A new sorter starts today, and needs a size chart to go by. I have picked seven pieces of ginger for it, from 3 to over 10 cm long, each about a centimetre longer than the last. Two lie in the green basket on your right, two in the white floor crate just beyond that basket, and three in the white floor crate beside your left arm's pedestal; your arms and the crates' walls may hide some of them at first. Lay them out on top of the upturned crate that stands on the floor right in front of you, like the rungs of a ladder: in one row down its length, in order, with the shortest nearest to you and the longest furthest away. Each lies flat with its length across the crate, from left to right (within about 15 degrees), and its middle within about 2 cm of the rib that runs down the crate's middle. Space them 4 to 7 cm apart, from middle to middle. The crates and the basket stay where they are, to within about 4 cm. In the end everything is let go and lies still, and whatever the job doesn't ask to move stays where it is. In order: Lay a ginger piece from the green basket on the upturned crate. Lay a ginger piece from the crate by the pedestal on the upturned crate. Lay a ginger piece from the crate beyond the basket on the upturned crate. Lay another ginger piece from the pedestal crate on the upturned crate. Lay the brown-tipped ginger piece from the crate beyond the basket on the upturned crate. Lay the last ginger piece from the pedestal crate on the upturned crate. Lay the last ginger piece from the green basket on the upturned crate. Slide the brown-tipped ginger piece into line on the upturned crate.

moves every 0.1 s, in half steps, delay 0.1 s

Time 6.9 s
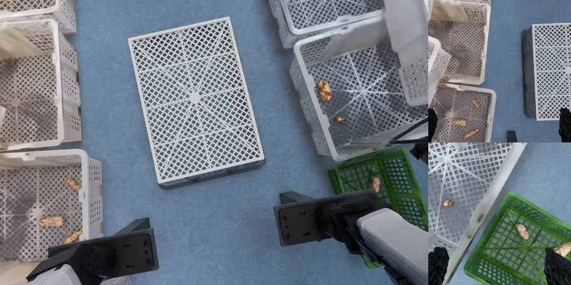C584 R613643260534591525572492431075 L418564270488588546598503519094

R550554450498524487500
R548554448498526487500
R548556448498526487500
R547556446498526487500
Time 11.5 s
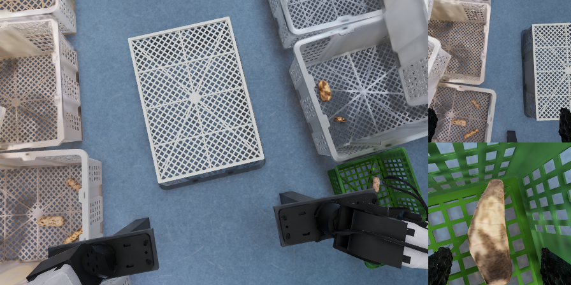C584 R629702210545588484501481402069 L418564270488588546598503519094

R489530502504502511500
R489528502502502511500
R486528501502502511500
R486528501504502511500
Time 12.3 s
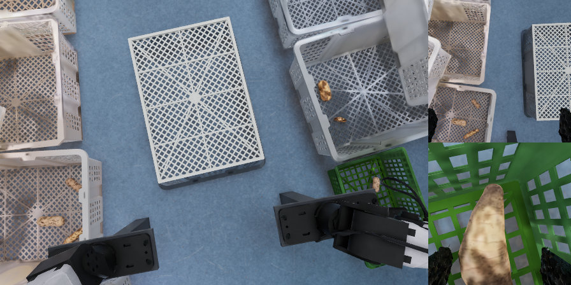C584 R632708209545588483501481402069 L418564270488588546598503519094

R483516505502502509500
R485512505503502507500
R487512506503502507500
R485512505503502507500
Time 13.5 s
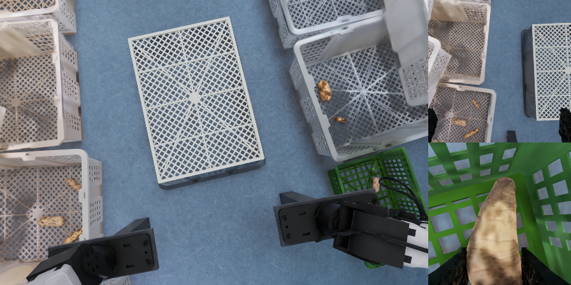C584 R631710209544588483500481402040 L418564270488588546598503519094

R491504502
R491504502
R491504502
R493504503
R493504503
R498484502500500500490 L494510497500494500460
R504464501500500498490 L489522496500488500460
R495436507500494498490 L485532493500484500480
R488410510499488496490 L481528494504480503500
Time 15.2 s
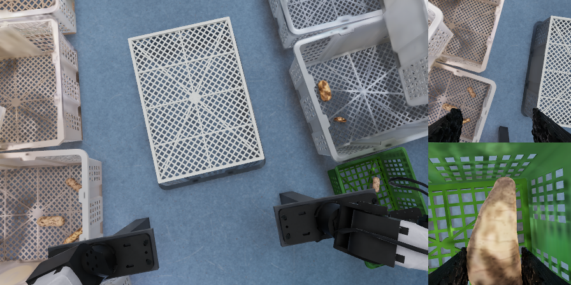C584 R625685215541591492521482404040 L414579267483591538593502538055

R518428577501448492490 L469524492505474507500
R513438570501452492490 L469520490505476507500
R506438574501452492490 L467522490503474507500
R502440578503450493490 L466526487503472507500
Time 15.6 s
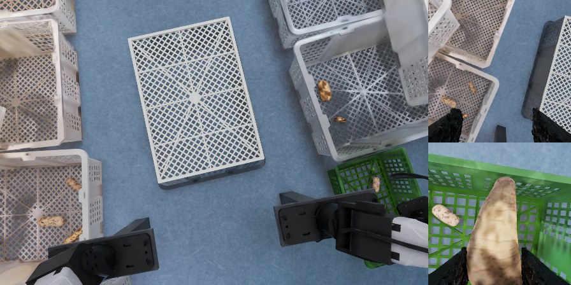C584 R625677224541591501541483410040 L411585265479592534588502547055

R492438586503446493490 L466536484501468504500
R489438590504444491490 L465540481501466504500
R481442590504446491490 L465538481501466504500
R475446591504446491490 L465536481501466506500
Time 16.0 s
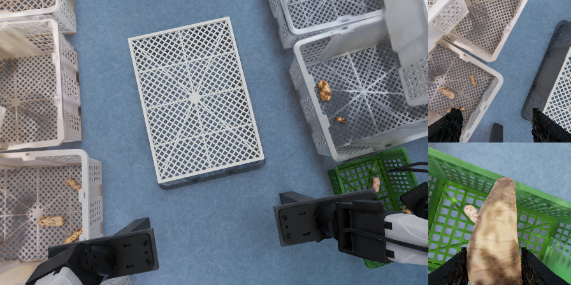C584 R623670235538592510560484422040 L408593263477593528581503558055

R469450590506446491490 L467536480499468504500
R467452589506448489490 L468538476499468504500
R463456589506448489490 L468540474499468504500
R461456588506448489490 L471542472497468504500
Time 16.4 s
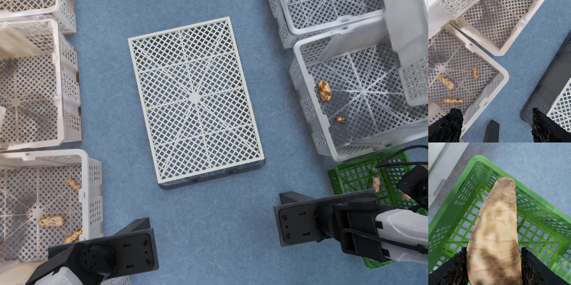C584 R616664247534592519577484438040 L406601259475594522572503569055

R459458586508448489490 L473540472497470504500
R457460586508450491490 L473540472497470504500
R452464585510450492490 L473542471498470502500
R448466584510450492490 L473544469496470501500
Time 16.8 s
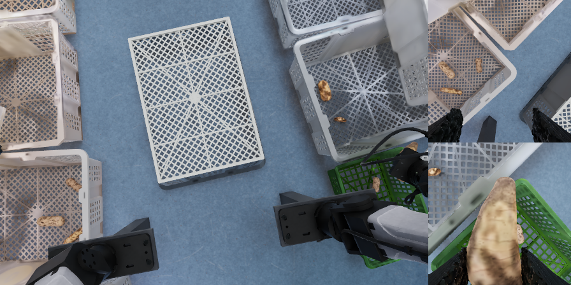C584 R608660258528592527590484458040 L404609255474595516563504578055

R444468581510452492490 L473546469496470499500
R444468581510452492490 L476548467494472499500
R442468579512452492490 L478550465494472499500
R441470576511454494490 L480550466492472499500
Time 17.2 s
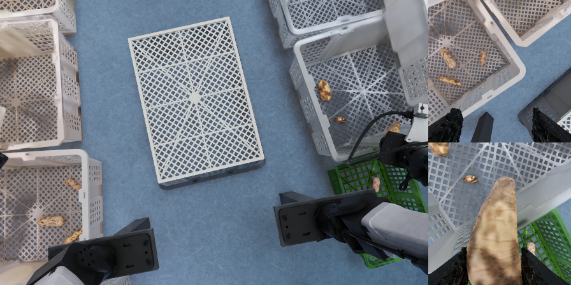C584 R599657268521592532597485480040 L401616250476596510552504586055

R439470576511454494490 L480548466493472497500
R437472578513454494490 L480548464493472497500
R439470578514454492490 L481550462494474497500
R440468580516456493490 L485550463494474497500
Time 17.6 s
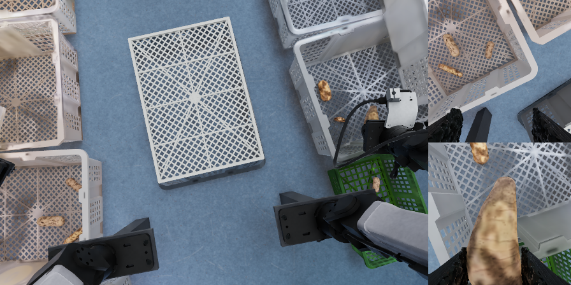C584 R587656276512593535599486503040 L400624245479598504540505591055

R440466582518458493490 L485550463495476495500
R443466587520460493490 L486550465495476495500
R466466573522472494490 L488534475496482497500
R469468569522476494490 L492532478496484497500
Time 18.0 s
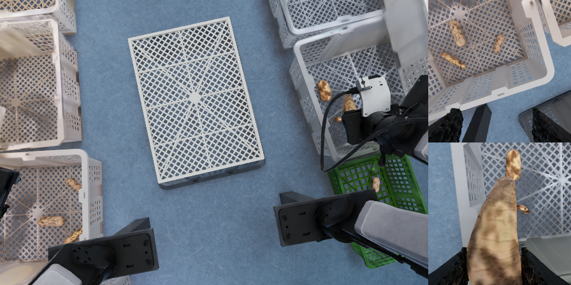C584 R575655283503593536596487525040 L398632239482598499529507595055

R467472565519478495490 L492528480498486498500
R463472568519476495490 L495532475497484495500
R474474560519482495490 L498526479497488495500
R480478553517484497490 L499522486497490495500
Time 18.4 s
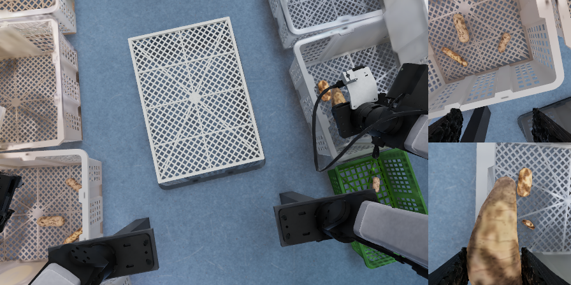C584 R569654287499593538593486535040 L397636237483599497523507597055

R481480549515486497490 L499520486499492496500
R480480551515486497490 L501520484499492496500
R483480550515486497490 L503518484499492496500
R485482546515488497490 L504516489497494495500
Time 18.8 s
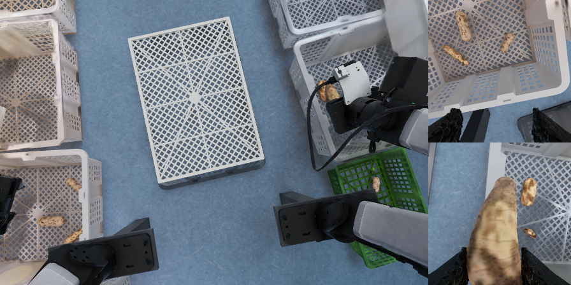C584 R566653289497592538590486540040 L396638235484599496519507598055

R486482544514488499490 L504516489497494495500
R486482544514488499490 L505518487497492493500
R488482544514490499490 L505516487499492496500
R490482541515492497490 L506512489499494496500
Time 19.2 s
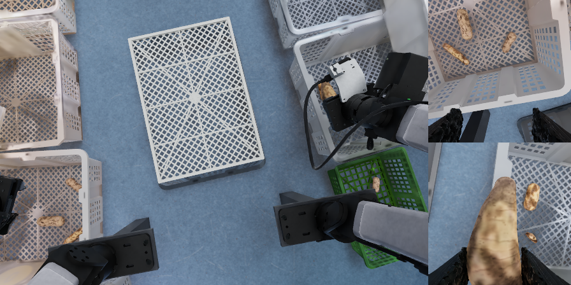C584 R564653291496593538589486543040 L396639234485599495517508598055

R493482537515492497490 L508508491
R497484536514494499490 L505506493
R499484536514496499490 L505506493
R499482536517494497490 L507506493
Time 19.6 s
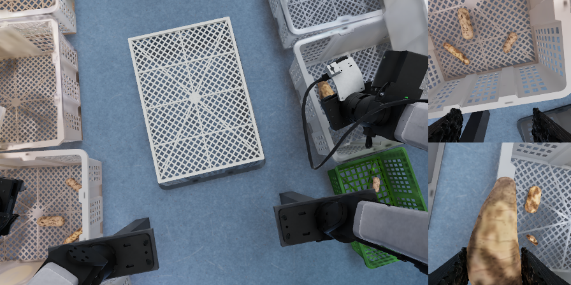C584 R563653291495593537588487545040 L396640234485599495516507598055

R499482536517494497490 L507506493
R499482536517496497490 L507504495
R500482535515496497490 L505502497
R500484531514496499490 L502502498
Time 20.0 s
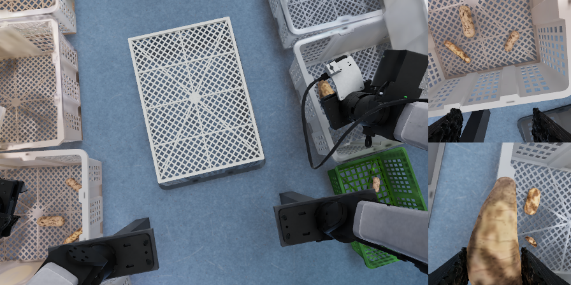C584 R563653292495592539588485545040 L396641233486599494515508599055

R502488521510498500490
R500494510
R499496504
hold
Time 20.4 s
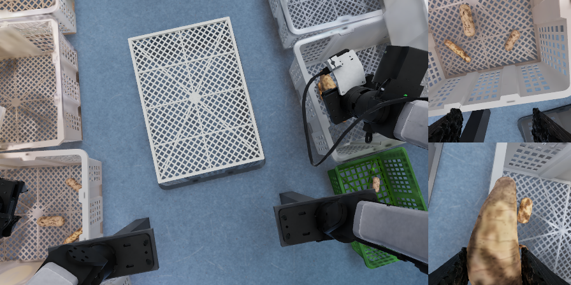C584 R563652295496590543588483545040 L396641233486599494515508599055

hold
hold
hold
hold
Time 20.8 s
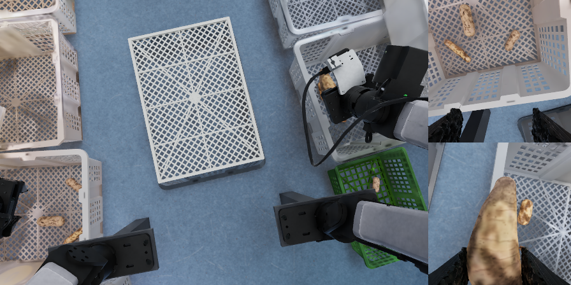C584 R563652296495590544588483545040 L396641233486599494515508599055

R480500507500492500490 L497508493500496500500
R463500515500484500490 L496518487500492500500
R438500527500474500490 L494530478500488498500
R424500535498468500490 L490538478500484500500
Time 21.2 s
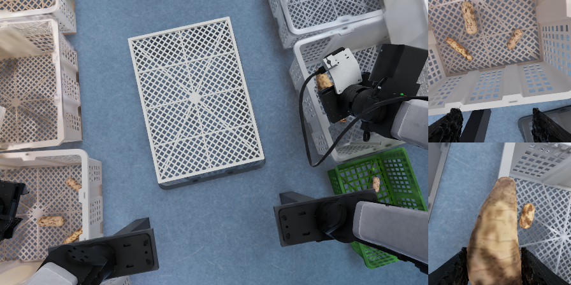C584 R560651297493589544585482549040 L396643231488599493512509599055

R418508534496466499490 L486542477500482500500
R419512530494466499490 L482544478502482500500
R420516524492468499490 L480542478502482500500
R421516522492468499490 L480542478504480501500
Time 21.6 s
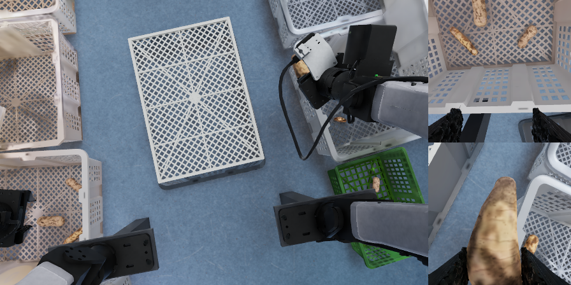C584 R547650305485588545574480564040 L396650226492599490502510599055

R419516519490466498490 L480544478504482501500
R422518516488466498490 L482544476502482498500
R422522514486466497490 L484546475502482498500
R421524510484464497490 L484546475502482498500
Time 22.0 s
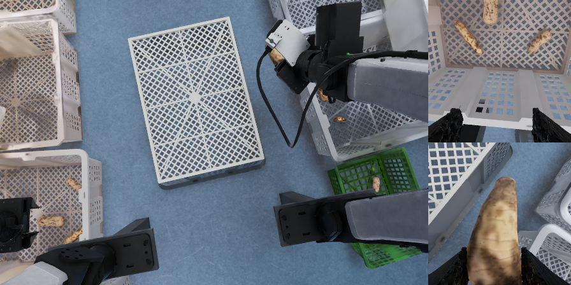C584 R533649313477587543561478576040 L394657221496599489490510599055

R422526506484464497490 L484544475502482498500
R422528506484464497490 L484544475503482496500
R424530504485464495490 L484544475503482496500
R424532504485464495490 L482544476505484497500
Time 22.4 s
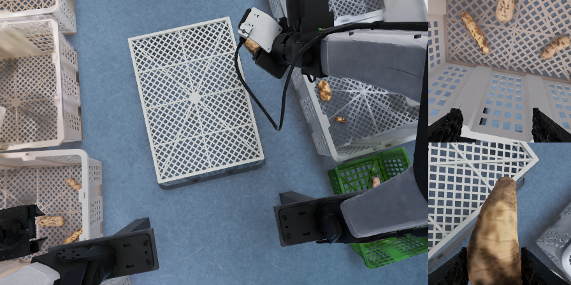C584 R520648320469587539545478586040 L394665215503599489479511597055

R424534504483462495490 L476544477504484499500
R426536504483462495490 L470544478504484501500
R426538504483462493490 L468544478504484501500
R429540499483462493490 L470544476504486501500
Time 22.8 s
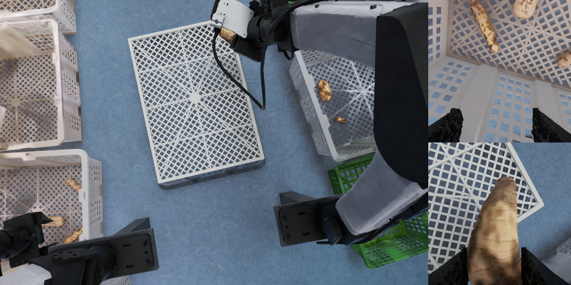C584 R507649327463587533528477593040 L395673210509599491468512594055

R427544497483462493490 L472546474504486501500
R429546497481462492490 L474546475504488501500
R431550497481462490490 L476548475504488501500
R431554497481462490490 L478550478504490501500
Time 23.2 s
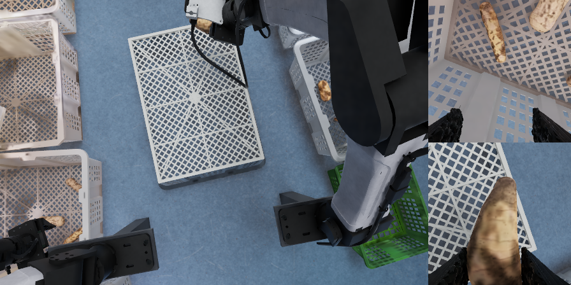C584 R493650335458587526510476596040 L394680205513599493457512590055

R434558492481462490490 L480550478504492501500
R444578485479466490490 L483554481504494503500
R455592479478470490490 L486554485502498502500
R466598473478474490490 L488552490502500502500
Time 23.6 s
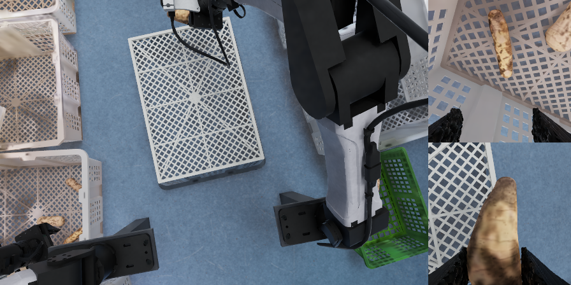C584 R481653342454586520493474596040 L393689201515599495450512586055

R480588468478480490490 L485540493
R491578470483486493490 L483534495501504504500
R497568473489492496490 L486528497501504504500
R501560474489496496490 L490522500502506502500
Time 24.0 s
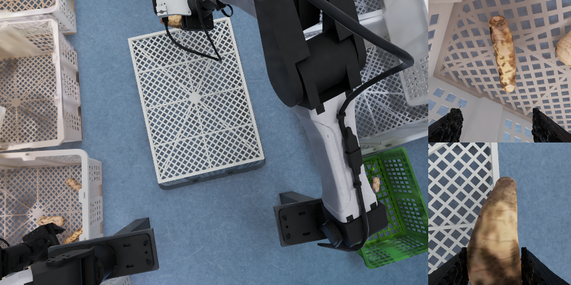C584 R476662343454588514484476596040 L393695200515599496448512585055

R501562472489496496490 L492514500502506502500
R501562474489498496490 L492508500502506502500
R500560476489498496490 L492506500502506502500
R500556476491498496490 L494504501
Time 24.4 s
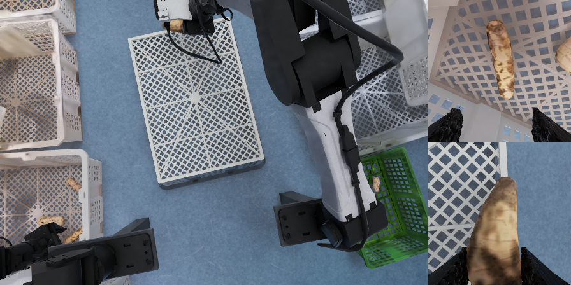C584 R477666342455588513483477596040 L393697200514599496448511585055

R501552474489498496490 L498504500
R503550474489498496490 L498504500
R504552470487498495490
R504550470487498495490
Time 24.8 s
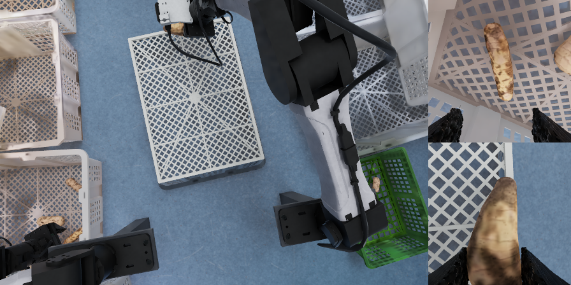C584 R477668342455589512483479596040 L392697200514599496449510586055

R503544472489498496490
R501540474489498496490
R501538474491498496490
R500538476491498496490
R501538474491498496490
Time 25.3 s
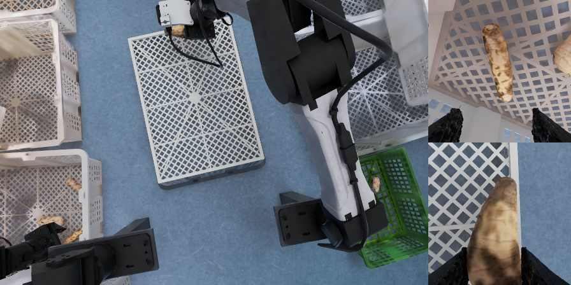C584 R477669341456589511483480596040 L392697200514599496450510586055

R502534476491498496490
R501522484492498499490
R501508492
hold
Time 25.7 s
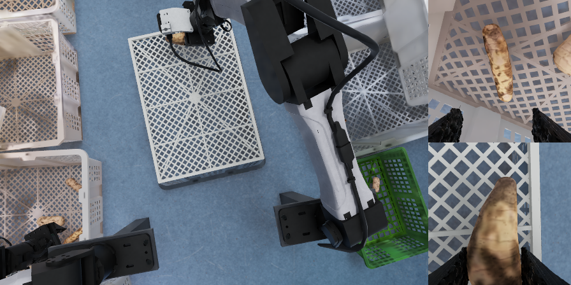C584 R477674338457590507481483597040 L392697200514599496450510586055

R502496498
R502498498
R504498499
R504498499
R504498499
R504498499
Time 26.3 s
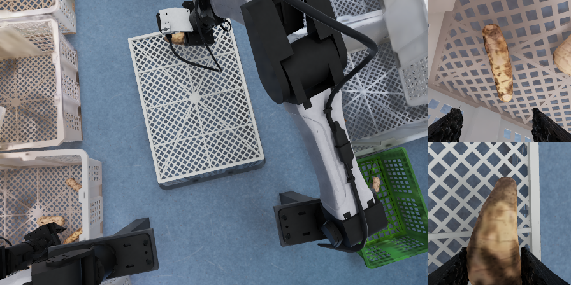C584 R477674338456590507481483597040 L392697200514599496450510586055

hold
hold
hold
hold
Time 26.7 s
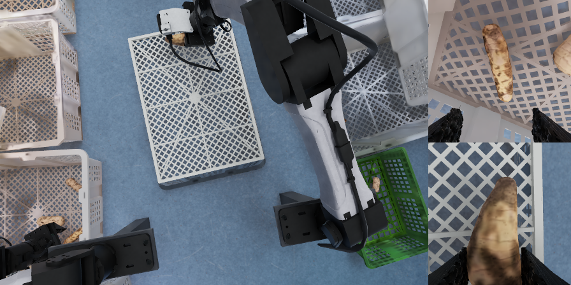C584 R477674338456590506481484597040 L392697200514599496450510586055

hold
R489502496502496500490 L490518498500496500495
R479504490504490501490 L480536498500494502495
R481504490504492501490 L482542497
R483504491504494501490 L492534499
R487504493 L498526500
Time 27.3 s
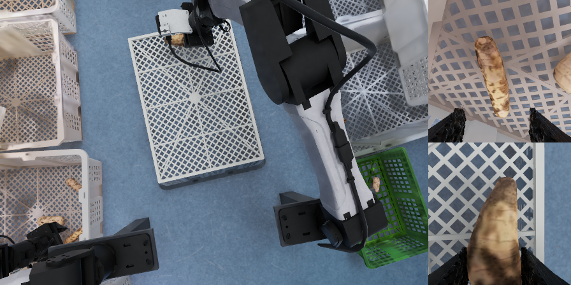C584 R476674337456590506479483596040 L390703200514599496450510586050

R493504497 L496524499
R496506499 L494522499
R496506497 L492522499
R496506497 L494520499
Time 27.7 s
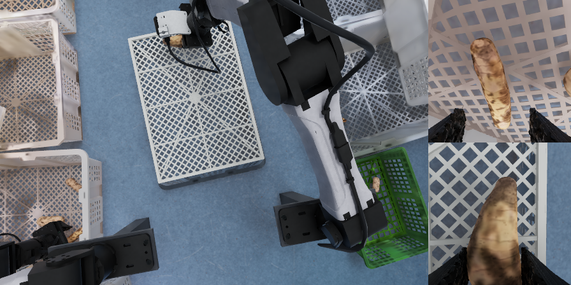C584 R475674337456590506478483596040 L391707200515599497449510586050

R496506497 L494520497
R498506498 L494514497
R500506498 L494514497
R502504500 L494514499
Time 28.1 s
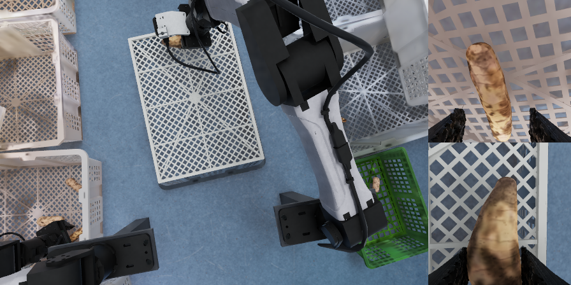C584 R475674337456590506478483596040 L392709200515599497449510585050

L494512499
L500506500500498502500
L502504500500498500500
R502500500500500498520 L502504500
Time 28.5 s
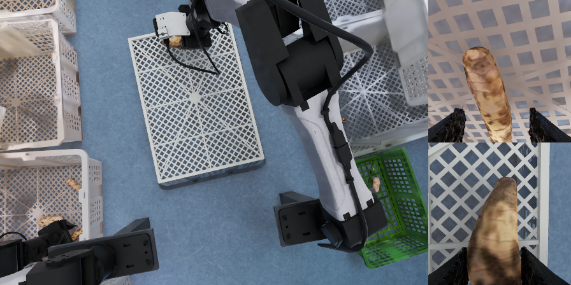C584 R475675336456590506478482596040 L392711200514599497449510585050

R502500500500500498520 L502504500
R502502500500500498519
hold
L498502500500498502460
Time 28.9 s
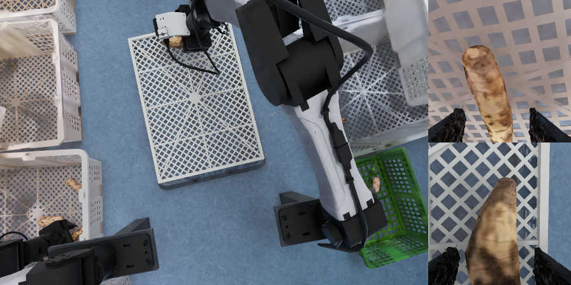C584 R475675336456590506477482596059 L392712200515599497449510585050

L500502500500498502460
L500502500500498502469
L500500500500500500480
L500500500500500500480
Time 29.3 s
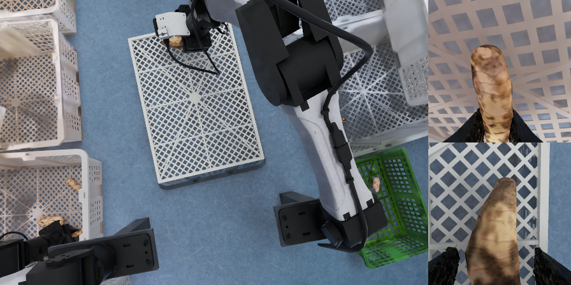C584 R475675336456590506477482596059 L392712200514599497449510585020

L500500500500500500480
R495478505502500502500 L492480499500500502490
R492456511505500505500 L482462499499500504490
R487428514507500505500 L478426506
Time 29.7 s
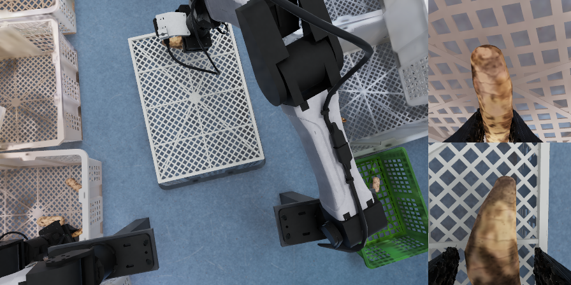C584 R475675337456590506477482596059 L392712200514599497448510585020

R485398515511500508500 L481390515
R501364506509504508500 L496364534500502500490
R520336493507508505500 L514358554501506494490
R535360486504512503519 L529376562502506488490
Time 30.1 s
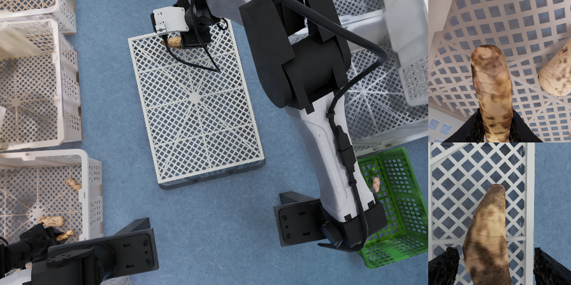C584 R474667337455589509478479595059 L387696202507600496447507585020

R547400486500516500519 L538396560501504486490
R554444486494520497510 L543410553499502484490
R553472488491520496500 L542430538499500486490
R558474495493522497500 L543434543499500486490
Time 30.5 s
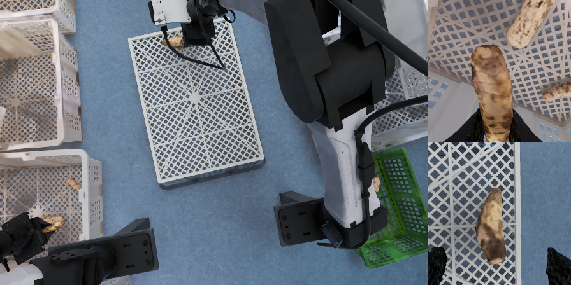C584 R478654334455589512480478595078 L388681211508600496451507587020

R559462499496522499500 L546434549498502487490
R561454501500524500500 L547428562498504487490
R547450509504522503500 L542438549498502489490
R555456510504526503500 L548446548498500489490
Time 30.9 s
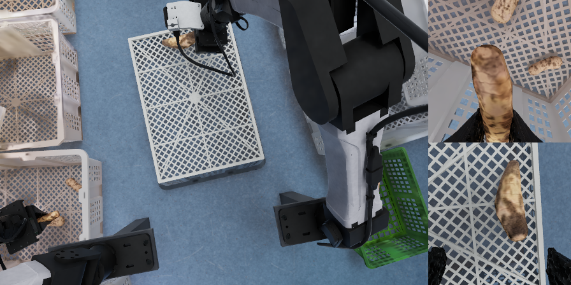C584 R486656330459591510487484598078 L390672220509600496454507589020

R565462510504530501500 L556452551496500489490
R580468507502534500500 L562450562498502489490
R588468510504536501500 L564452569498504491490
R585468512506536501500 L569458564498502491490
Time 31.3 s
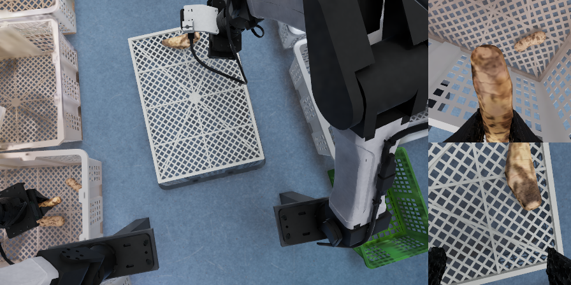C584 R496656327463592511497488599078 L395666230510599496457508590020

R583470512506536499500 L572462560496500491490
R581468511506536499500 L572466560495500493490
R582468509506538499500 L570470560495498493490
R584466508506538499500 L565470563495498495490
